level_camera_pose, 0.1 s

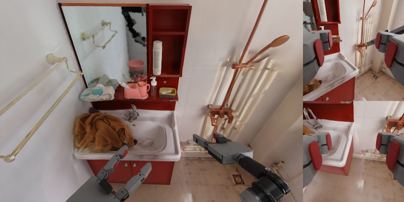R 312 681 519, -14 55 82, 99 5 13, 106. L -57 551 312, 60 0 80, 80 4 -60, 106. Base. Camera 730, 0 63 78, 100 0 0
R578670380486555582599505513106 L486638328560500580580504440106 B500500500

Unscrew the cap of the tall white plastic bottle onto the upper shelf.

R560649388475543587597508523106 B500500502
